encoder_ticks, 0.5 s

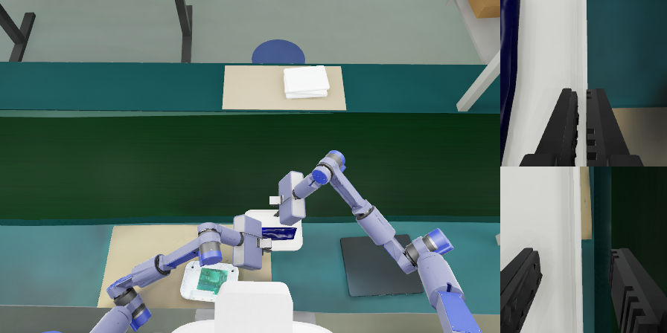R joints -32 79 47 -86 55 97 -40, 484 -71 192, 0 38 -93, 100 0 -1, 29. L joints 41 95 -33 -100 -43 86 16, 350 -40 188, 4 -60 -80, -100 -1 -4, 4. Camera 44 -2 1351, 46 2 -89, 2 -100 -1
1687,2951,2583,1071,2678,3154,1590,29,2511,3126,1678,906,1558,3022,2229,4

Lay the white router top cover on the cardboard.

1696,2946,2588,1063,2688,3167,1590,30,2511,3126,1678,906,1558,3022,2229,0
